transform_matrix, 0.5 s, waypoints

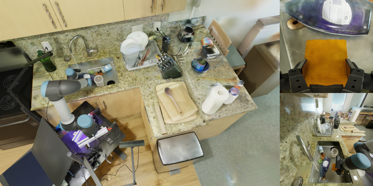R 280 460 3, 22 18 -96, 63 -77 0, 57. Camera -133 -725 1592, 39 32 -86, 64 -77 0
matrix: 0.742 0.634 0.217 0.280 0.608 -0.773 0.180 0.460 0.282 -0.002 -0.959 0.003; gripper: 0.057

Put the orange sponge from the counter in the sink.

matrix: 0.744 0.634 0.210 0.284 0.608 -0.773 0.179 0.457 0.276 -0.005 -0.961 -0.049; gripper: 0.017
